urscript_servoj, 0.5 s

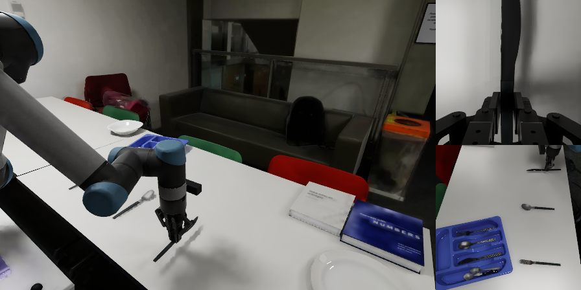R joints -238 -62 108 -136 -90 -63, 411 -417 52, -1 0 -100, 8 -100 0, 13. Camera 10 -835 616, 75 51 -41, 57 -82 3
servoj([-4.1622, -1.0765, 1.8875, -2.3777, -1.5743, -1.1040])
rq_move(217)

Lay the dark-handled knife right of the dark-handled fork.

servoj([-4.1562, -1.0883, 1.8933, -2.3756, -1.5748, -1.0988])
rq_move(255)
